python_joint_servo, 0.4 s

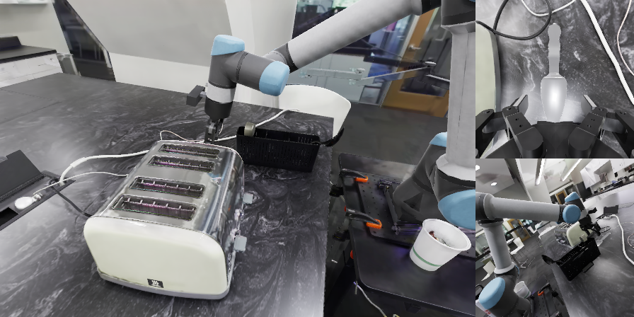R joints -187 -68 101 -133 -87 -16, 643 68 85, 17 3 -98, 16 -99 0, 79. Camera 396 632 462, 23 -79 -57, -95 -30 3
arm.servo_j([-3.263, -1.180, 1.758, -2.319, -1.524, -0.274])
arm.gripper.move(0.079)

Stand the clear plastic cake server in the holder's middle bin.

arm.servo_j([-3.260, -1.167, 1.765, -2.337, -1.525, -0.273])
arm.gripper.move(0.080)
